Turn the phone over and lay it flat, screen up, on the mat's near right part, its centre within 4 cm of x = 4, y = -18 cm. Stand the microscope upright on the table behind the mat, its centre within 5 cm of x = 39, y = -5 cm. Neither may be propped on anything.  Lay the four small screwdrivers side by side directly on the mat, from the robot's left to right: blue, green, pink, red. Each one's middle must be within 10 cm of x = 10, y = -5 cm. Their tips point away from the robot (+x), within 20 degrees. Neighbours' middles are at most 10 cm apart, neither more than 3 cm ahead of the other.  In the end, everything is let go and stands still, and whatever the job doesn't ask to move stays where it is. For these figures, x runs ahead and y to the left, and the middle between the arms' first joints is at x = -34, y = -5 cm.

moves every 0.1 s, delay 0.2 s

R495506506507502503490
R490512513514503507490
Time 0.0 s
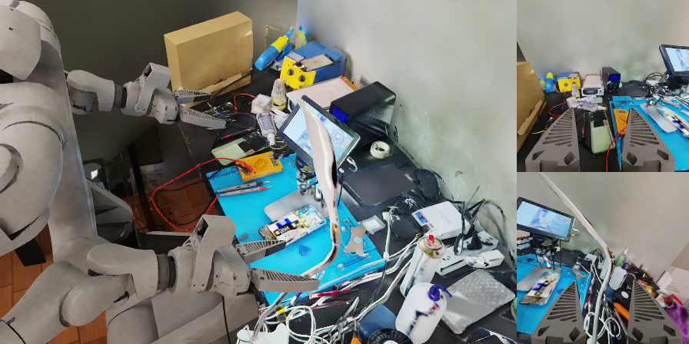C544 R522680375588535532543469415119e387630289 L472687499585540535537500407119e315637457

R489514514518504508484
R489513514519504507490e482509516
R489514514518505507484e482510517
R490514513518505508491
R491513514518505508486
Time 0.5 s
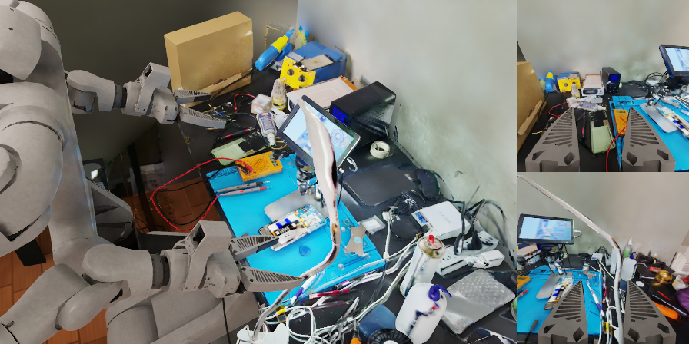C544 R516687382586537536540496409095e382633294 L472687499585540535537500407119e315637457

R491513513518505507492
R492513514518505507488
R492513513518505508493
R494513514518504508490
R494513514518504507494
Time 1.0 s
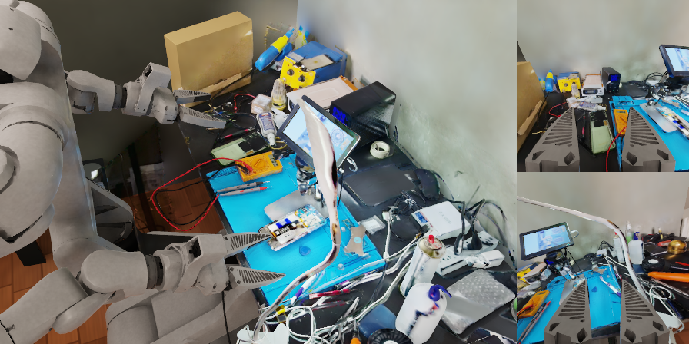C544 R510694389583538541531530410073e376636300 L472687499585540535537500407119e315637457

R495513514518505507492
R497513513518505508500
R498513513518505508495
R498513514518505507500
R499513514518505507500
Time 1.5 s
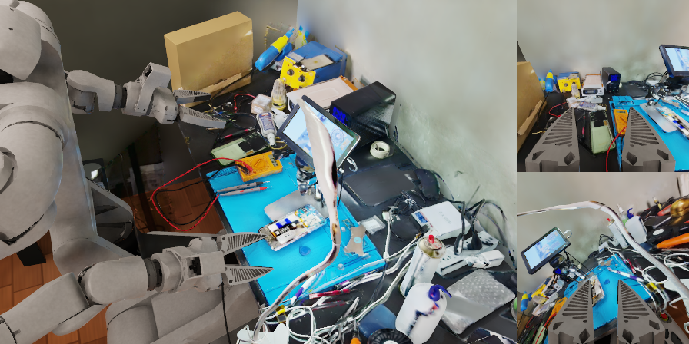C544 R506702397580537547518560422059e373641307 L472687499585540535537500407119e315637457

R501512513518505508500
R501512513518505508500
R500512514518504507500
R500513514518504507500
R500513514517505508500
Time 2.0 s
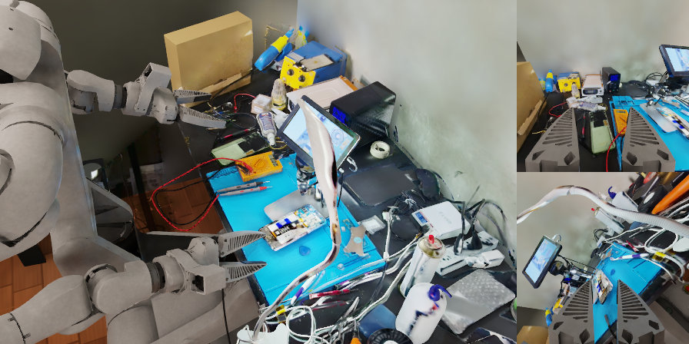C544 R504709405579533552502583444057e371646314 L472687499585540535537500407119e315637457

R501508508510503505500
R501506508509503504494
R500508510511503504495
R499509511511502505500
R500505506507501503500
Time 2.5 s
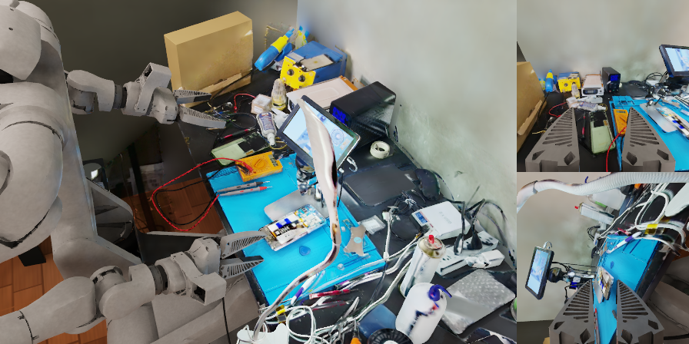C544 R504714410579529554490593465053e371651319 L472687499585540535537500407119e315637457

R500503506506501502500
R500504506506501502500
R499504506506501503500
R499504506505501503500
R499503506505501502500
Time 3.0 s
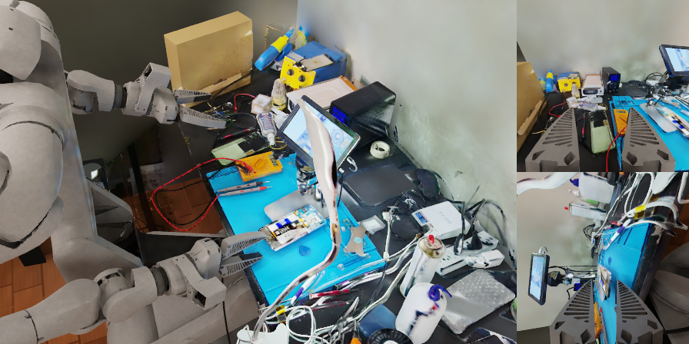C544 R503717413579527556484596477051e371653322 L472687499585540535537500407119e315637457

R500503506505501502500
R500503505505501502500
R500501504503501501500
R500500502
R500500501
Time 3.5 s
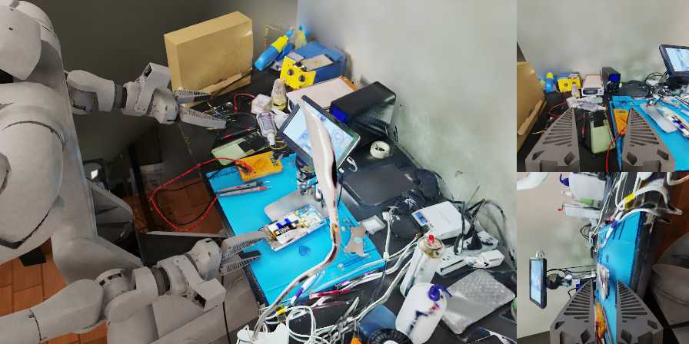C544 R503718415579525556480597484051e372655325 L472687499585540535537500407119e315637457

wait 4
R507501505
R513501509
R514501510501499500500
R511501509
R509502507
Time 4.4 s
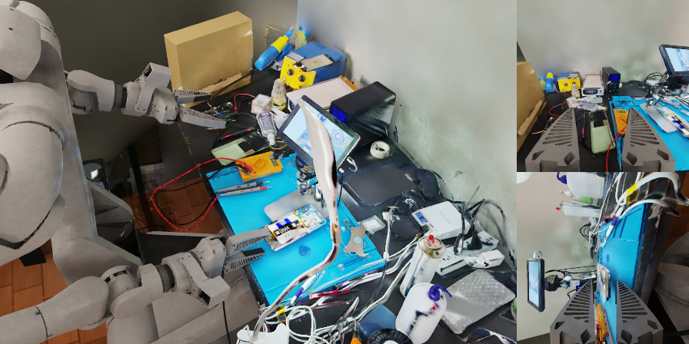C544 R506719417579525556480597485051e373657327 L472687499585540535537500407119e315637457

R508501505
R506501504
R504501504
R504501504
R504501505
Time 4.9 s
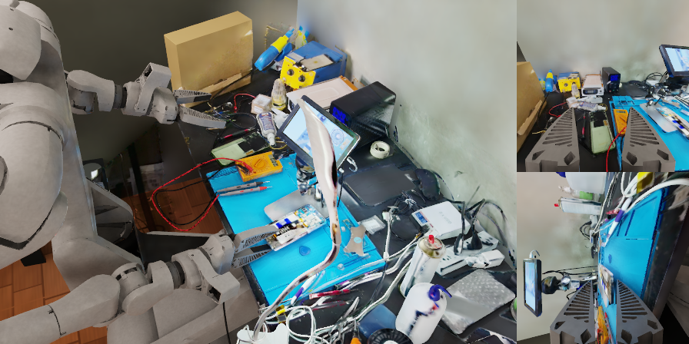C544 R510719420579524557481597485051e376661328 L472687499585540535537500407119e315637457

R504501505
R502501503
R500501501500500500492
R499501501500500500492
R499500501500500500484
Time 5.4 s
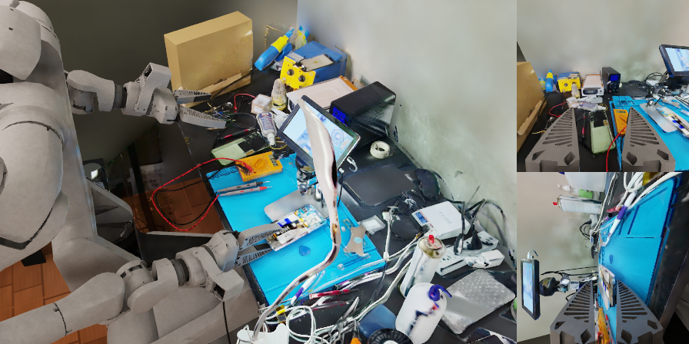C544 R512719421579524557480597486049e377662329 L472687499585540535537500407119e315637457

R500499501500500500484
R500499500500500500484
R500500500500500500484
R500500500500500500486
R500500500500500500490
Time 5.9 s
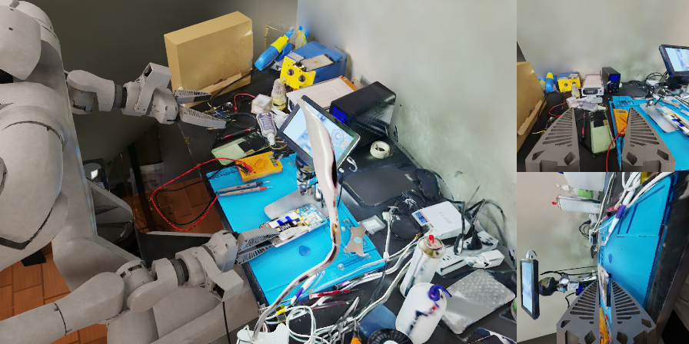C544 R511719422579525557480597486019e377662330 L472687499585540535537500407119e315637457

R500500500500500500493
R500500500500500500495
R500500500500500500495
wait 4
R500490500505500493492
R499479499509500486492
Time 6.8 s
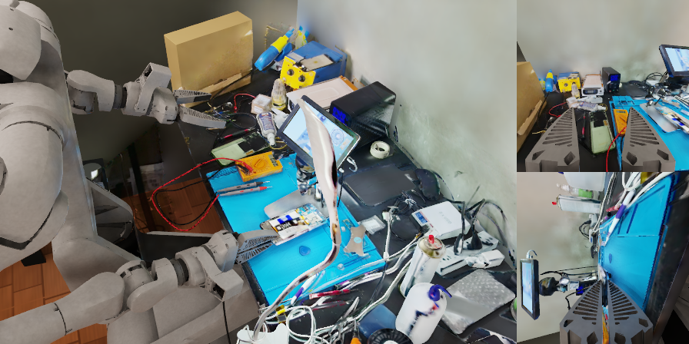C544 R511719422579525557480597486009e377662330 L472687499585540535537500407119e315637457

R492481493505498488494
R487482489500497491495
R478486483492495497495
R472489479487493501494
R476492484489494502494
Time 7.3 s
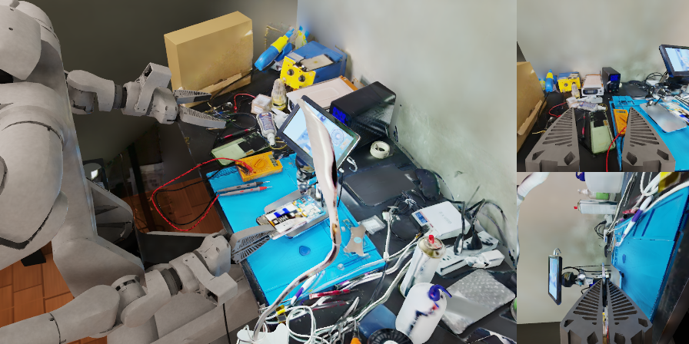C544 R508710419580508560497600491007e376660326 L472687499585540535537500407119e315637457

R473494485488494502494
R471492481485493502494
R475493484488494502494
R473494486488494503494
R471493482486494503494
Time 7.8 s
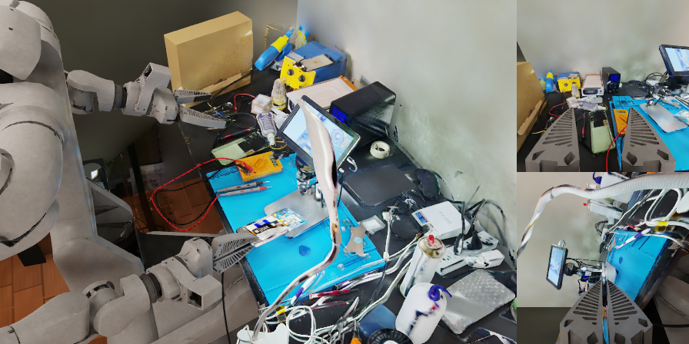C544 R498706409573523564497595469007e371644311 L472687499585540535537500407119e315637457

R474493485489494503494
R484498494478488488494
R493500500466481471494
R499499500462479464494
R499500500461479465494
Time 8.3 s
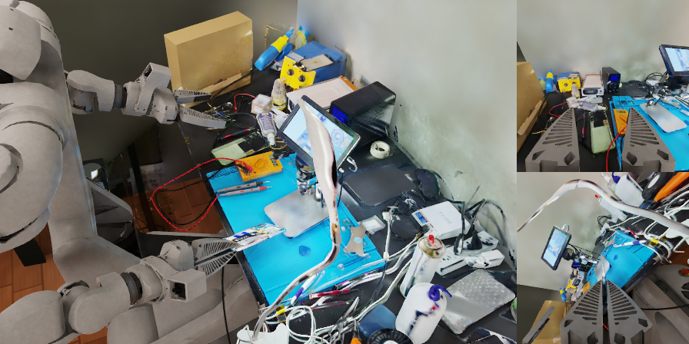C544 R489703402567536564514579441007e371629302 L472687499585540535537500407119e315637457

R499500500461479465494
R499499501462478464494
R499501501461478465494
R498503500461479465494e519495484
R498501501461479465494e520494484
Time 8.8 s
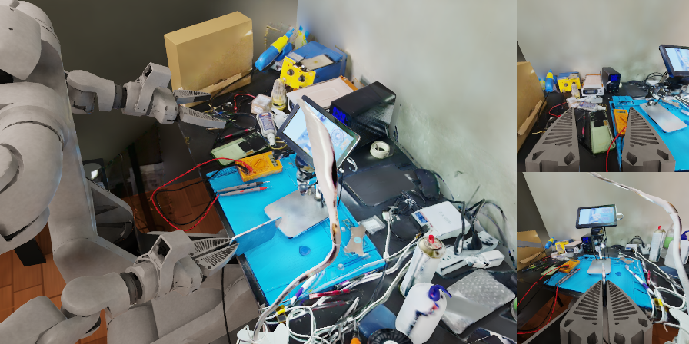C544 R489703402567537565570499428007e378627294 L472687499585540535537500407119e315637457

R499501500461479465494
R499501500461478465494
R499501500460478465494
R500513497476490472494
R504523493492500478494
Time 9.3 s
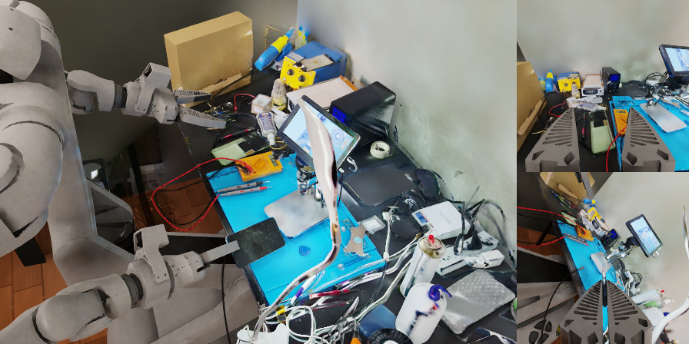C544 R489703402567538564558420487007e388626287 L472687499585540535537500407119e315637457

R511528490497504479494
R515525489498505478494
R514524490499504480494
R511522492499504483494
R508517495499503487494
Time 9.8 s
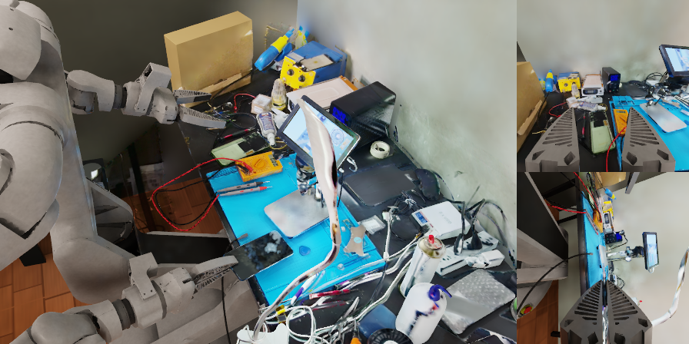C544 R489715399578520560524403502007e388639293 L472687499585540535537500407119e315637457

R506514497500502492494
R505511498500501495494
R502510500500500497494
R501508501
R500506501500500498494
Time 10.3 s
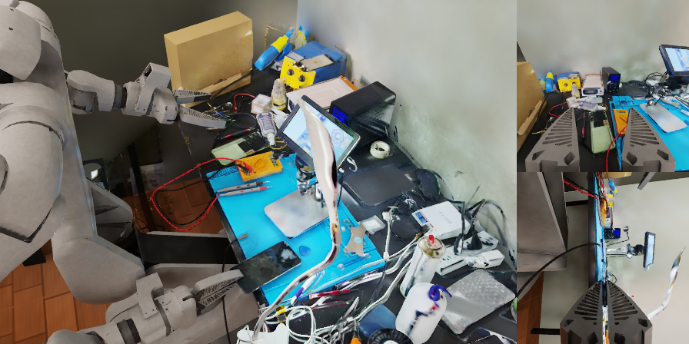C544 R492722396582507557507400502007e386652303 L472687499585540535537500407119e315637457

R500506501
R500506501500500498494
R500507500
R500507500
R500505501
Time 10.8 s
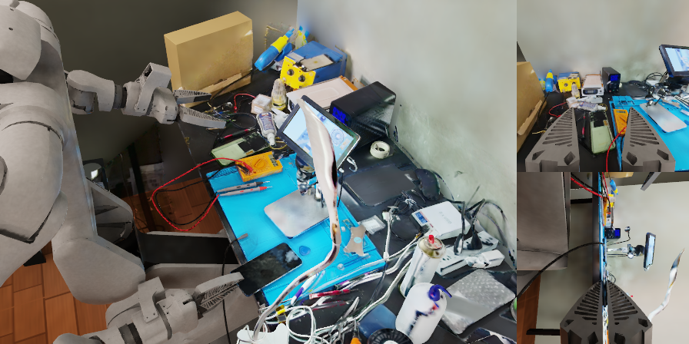C544 R492725396583504556504400502007e386655306 L472687499585540535537500407119e315637457

R500503501500500500524e496501506
R499502500500500500524e495501505
R499502499500500500520
R499502500
hold
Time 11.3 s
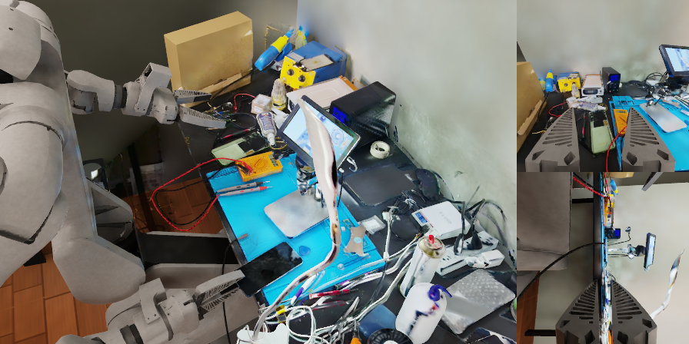C544 R492726397583503556503400502028e386656308 L472687499585540535537500407119e315637457

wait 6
R487499491
R475499483
R474501484
R488493496506500506509
R501484505512500510509
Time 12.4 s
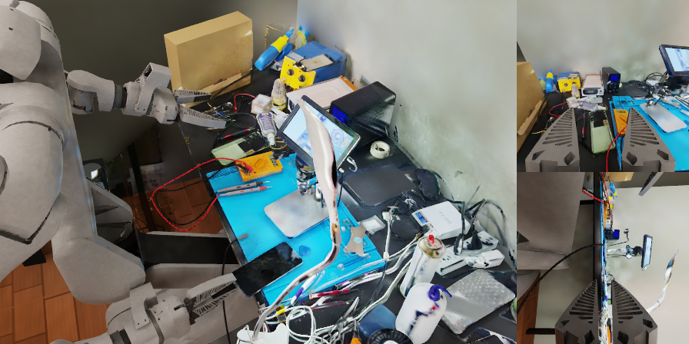C544 R486726393582503557502400501029e384654307 L472687499585540535537500407119e315637457

R507477514515499511515
R509476517516499512511e497492495
R506485511510499507515e496495499
R500495504504500503511
R499501499501501501506
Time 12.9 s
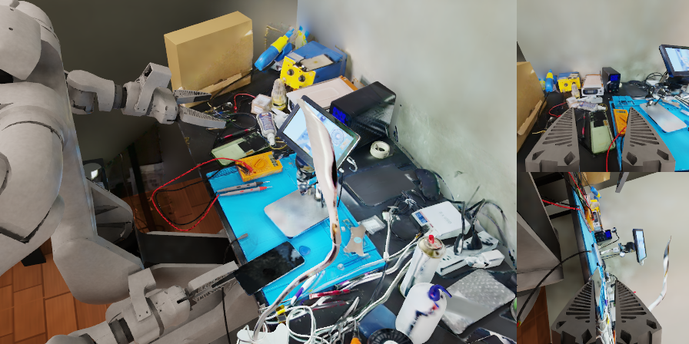C544 R488717397581504558517403483048e383649303 L472687499585540535537500407119e315637457

R500501499
hold
R500502499
hold
hold
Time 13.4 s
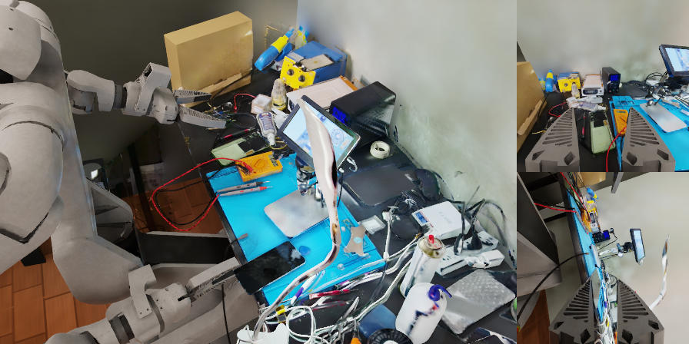C544 R488716398581504558518404481056e383649303 L472687499585540535537500407119e315637457

hold
hold
R507490505507499505507
R515480511513499510507
R516472517516498511510
R514471520517498511507
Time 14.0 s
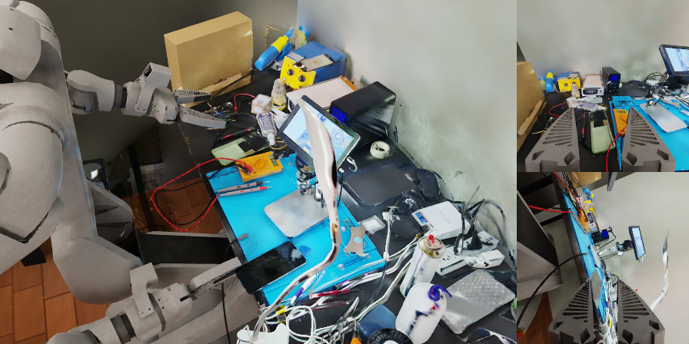C544 R490715399581504558524406474060e383649303 L472687499585540535537500407119e315637457

R513470522517499511509
R514468523516499511506
R515468523516499511508
R515469523516499511506
R515472522517499511507
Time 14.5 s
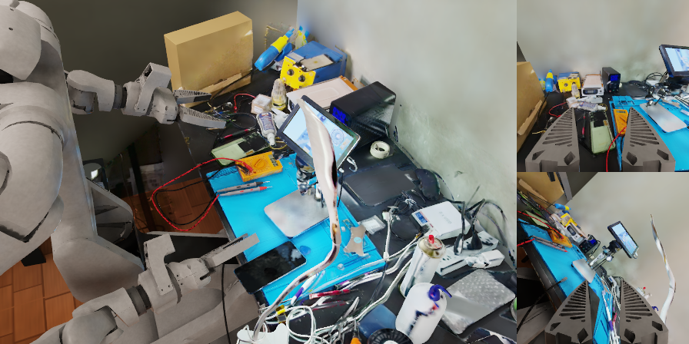C544 R497702408580505560543425450073e386649301 L472687499585540535537500407119e315637457

R516473522517499511505
R516476521516499510507
R517477521516499510505
R517480521517500510506
R516481522517500511500
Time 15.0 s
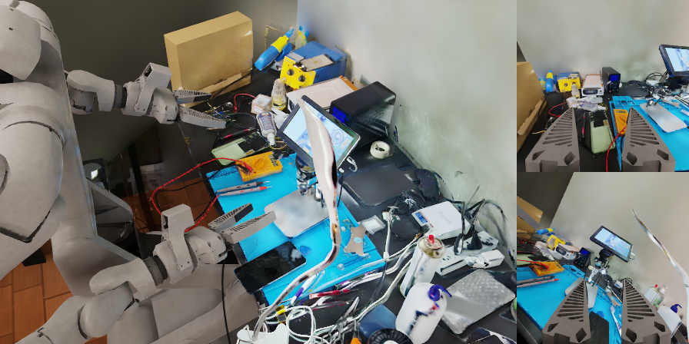C544 R504691419578504563557452433083e387653304 L472687499585540535537500407119e315637457

R511487513510500506500
R510489511509499505500
R509492512510499507500
R510489513510499506500
R506493508506500503500
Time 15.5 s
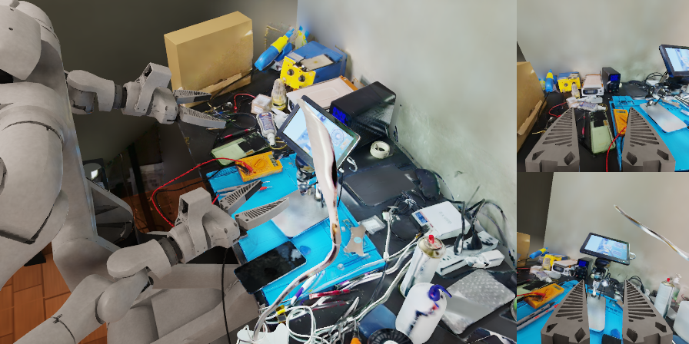C544 R510685426577503564562478425087e389660309 L472687499585540535537500407119e315637457

R505494507504500503507
R505495507505500504507
R505495507505500503505
R504496506504500502500
R503497505503499502500
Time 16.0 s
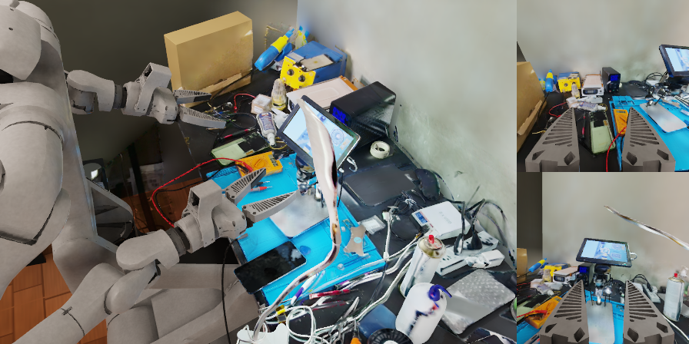C544 R513682431577501564564491423093e390663313 L472687499585540535537500407119e315637457

R503498505503499503500
R504498504503500502500
R504496504503500502500
R502498503
R500499502
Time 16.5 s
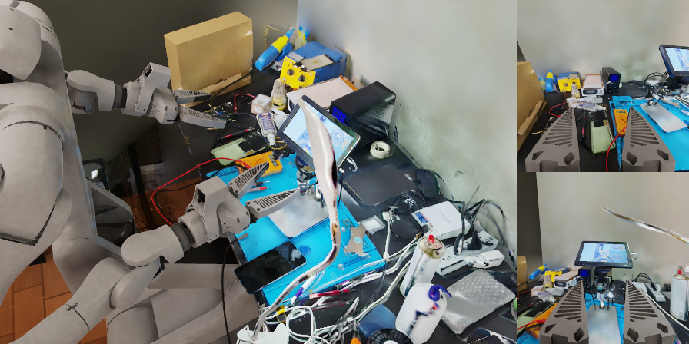C544 R515680433577500564564499423093e391665315 L472687499585540535537500407119e315637457

hold
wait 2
R511501511
R520501519
R523500520
R515499512
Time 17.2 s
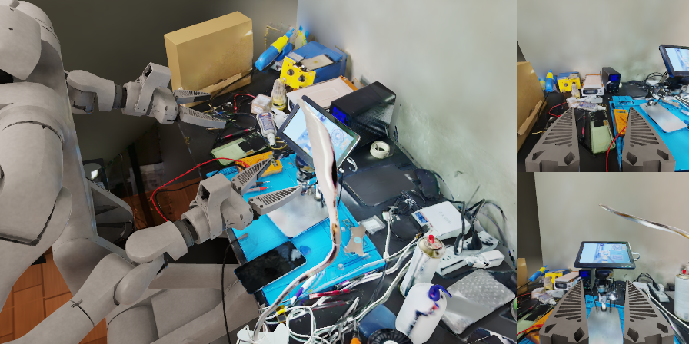C544 R517680436576501564564500424093e392667318 L472687499585540535537500407119e315637457

R513500509
R512501509
R512501509
R510501508
R508501506
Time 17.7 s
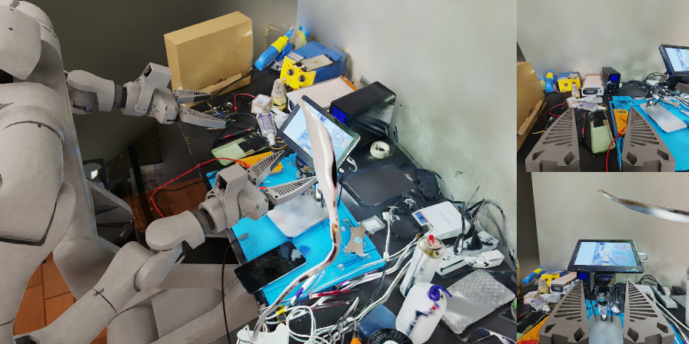C544 R524680442577500564564500423093e398674324 L472687499585540535537500407119e315637457

R506501505
R505501504
R505502504
R505502504
R505502504
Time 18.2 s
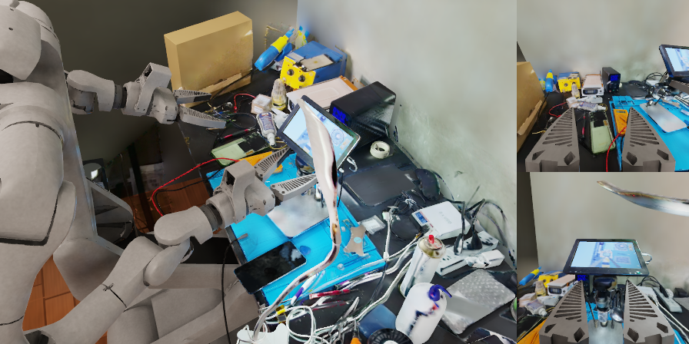C544 R528680445577500564564500423093e401676328 L472687499585540535537500407119e315637457

R503501503
R502501502500500500460
R500502501500500500460
R500502500500500500460
R500501500500499500460
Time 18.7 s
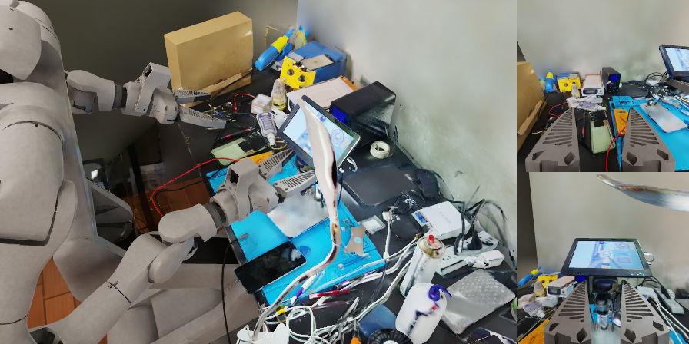C544 R529680446577500564564500423066e402677329 L472687499585540535537500407119e315637457

R500501500500499500460
R499501501500499500460
hold
hold
hold
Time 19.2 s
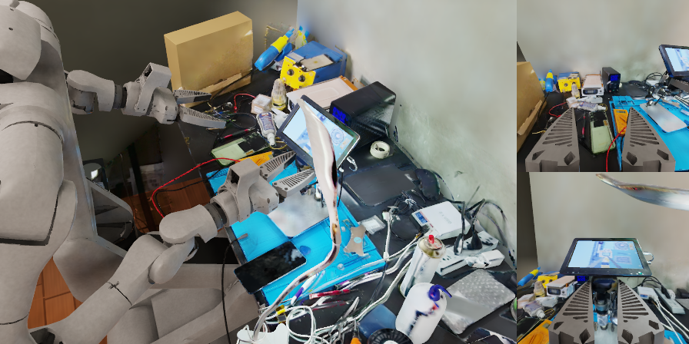C544 R530680446576500564564500424057e403677329 L472687499585540535537500407119e315637457

hold
R500488500
R500475500
R507474504500501499490
R515478506501503498490
R526484511501504498490
R534484514501504498490
R534485513500504498490
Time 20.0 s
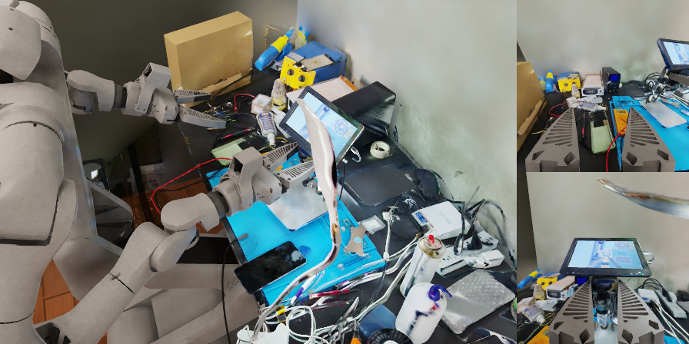C544 R532675449577502564564501423057e405679333 L472687499585540535537500407119e315637457

R534487513501505498490
R535490515501506498490
R533491514501505498490
R534490514501505498490
R536491514500506498490
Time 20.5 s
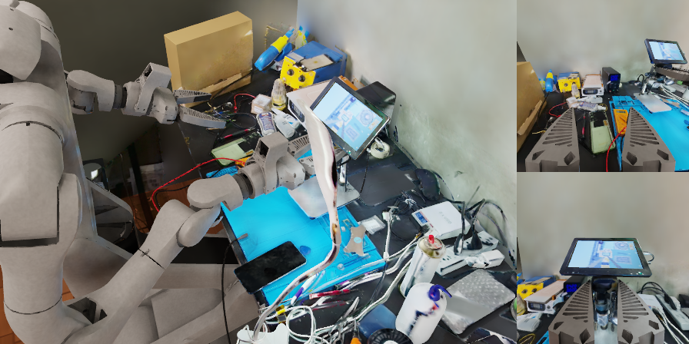C544 R547674457581503558558501419057e415683347 L472687499585540535537500407119e315637457

R533491514501505498490
R533490514501505497490
R535490515501506497490
R533488515501506497490
R533487515502505498490
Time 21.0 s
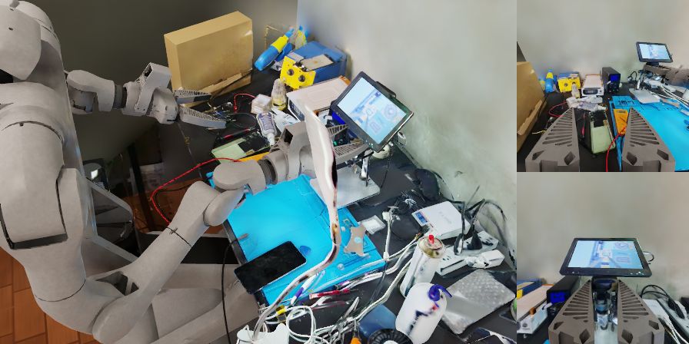C544 R562676465585503552552500415057e426684361 L472687499585540535537500407119e315637457

R531488514501505498490
R528487512501505497490
R522486508501504497490
R513493504502502498490
R507500500
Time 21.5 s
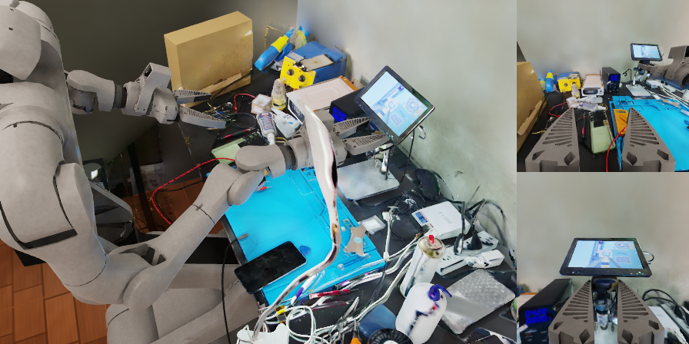C544 R575676472589503545545500411057e435681374 L472687499585540535537500407119e315637457

R505503498
R505501498
R505498498
R504496497
R503497497
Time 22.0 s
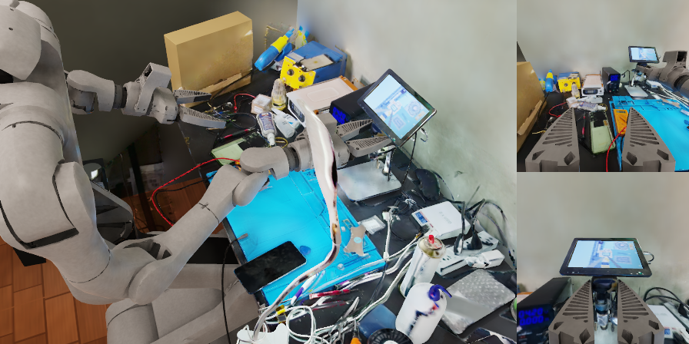C544 R577680474589503545545500411057e437680377 L472687499585540535537500407119e315637457

R503499497
R503501497
R502503497
R502502497499500499538
R502502498499500499538
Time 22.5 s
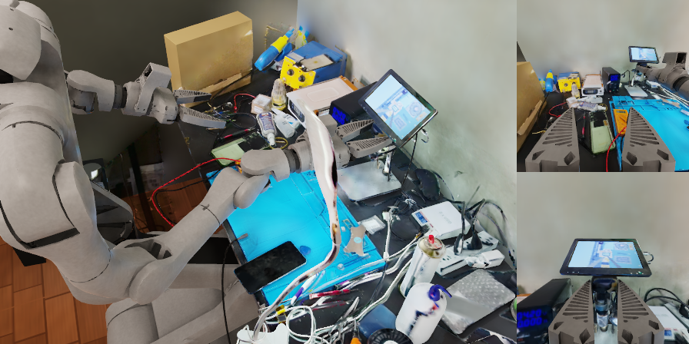C544 R578680474590501544544501410057e437680377 L472687499585540535537500407119e315637457

R502502497499501500535
R502500497500501500509
R502499497
R502498497
R502498498
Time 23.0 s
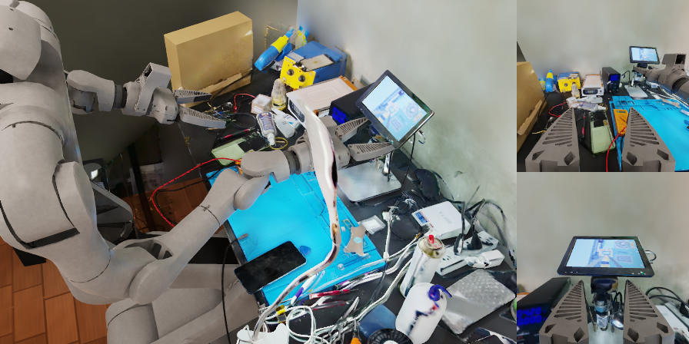C544 R578681474590501545545500410093e437680377 L472687499585540535537500407119e315637457

R501499498
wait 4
R486499494
R473500488
R464505485
R474508489
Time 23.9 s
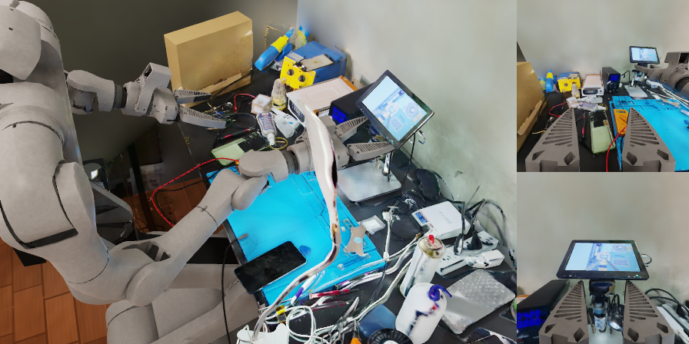C544 R576679471590499544544501410093e435681375 L472687499585540535537500407119e315637457

R474508488
R470507484
R465508482498500502500
R477509488
R485512483498500503492
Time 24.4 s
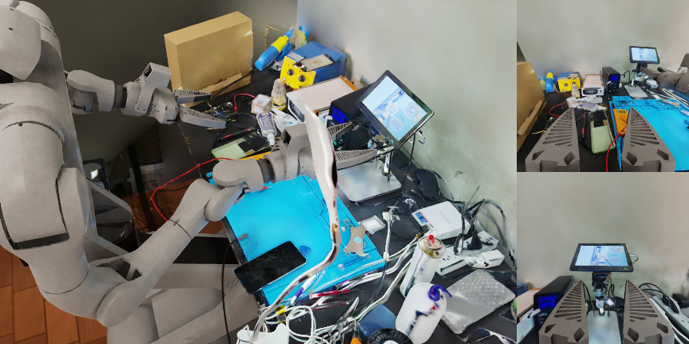C544 R562679464590499543543501410093e423683366 L472687499585540535537500407119e315637457

R486514474498501504492
R484517468498501505500
R486520468498501507492
R489521468497501507492
R489520468497501507500
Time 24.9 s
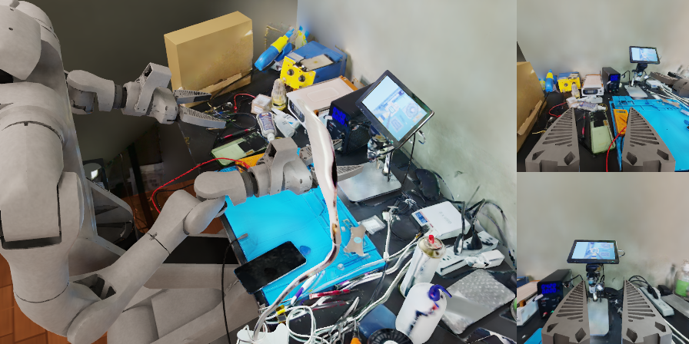C544 R555683451591505541541500409083e413683358 L472687499585540535537500407119e315637457

R491516478498500505500
R491516478498500505492
R491518473498501506492
R490519468498502507495
R491516479498501506500
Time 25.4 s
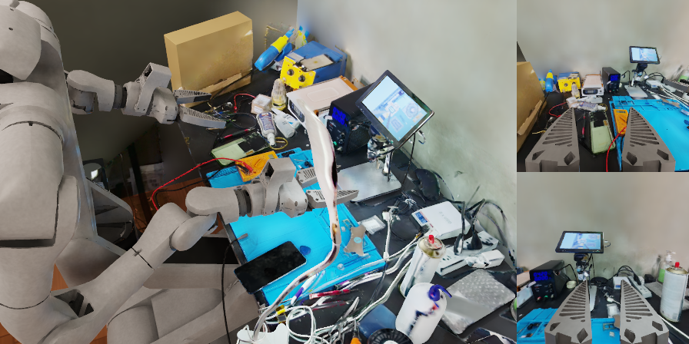C544 R552689436591514538539499408070e407682350 L472687499585540535537500407119e315637457

R490517480498501506493e492496486
R489519475497501507493e490495485
R488521469496502508500
R489517481498501506500
R488519482497502506493
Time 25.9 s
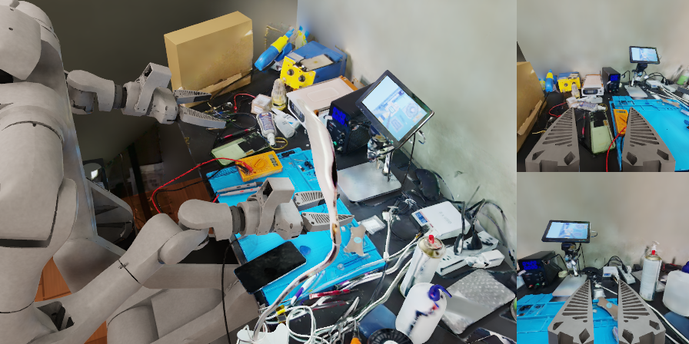C544 R549696422591524534535499406060e401680344 L472687499585540535537500407119e315637457

R487522477495503508493
R485525472494504509500
R488518482497502507500
R488519482497503507494
R487523478495504508494
